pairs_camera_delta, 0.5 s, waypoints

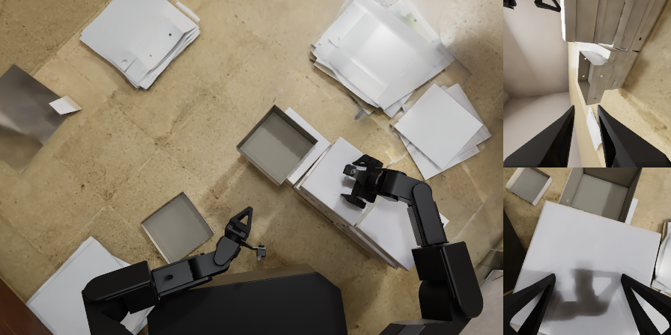R 299 37 1105, -44 -6 89, 38 -92 12, 100. L -9 137 1116, 47 -77 42, -9 43 90, 35. Camera 1416, 0 -13 -99

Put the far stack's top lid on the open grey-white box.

R: position x=+1 y=+2 z=+3 rotation rx=-0.6 ry=+0.4 rz=+0.0 grip=-1 | L: position x=-65 y=+7 z=+0 rotation rx=-5.6 ry=+1.2 rz=-4.7 grip=+1
